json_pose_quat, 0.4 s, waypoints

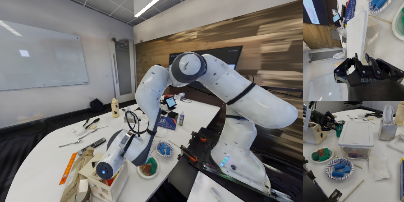R 523 253 146, 53 -72 -44, -27 35 -90, 35. Camera 81 547 649, 63 -70 -34, -74 -68 3
{"arm": {"position": [0.523, 0.253, 0.146], "rotation": [0.164, -0.269, 0.804, -0.504], "gripper": 0.035}}

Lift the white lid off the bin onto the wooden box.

{"arm": {"position": [0.543, 0.225, 0.122], "rotation": [0.163, -0.270, 0.804, -0.505], "gripper": 0.036}}
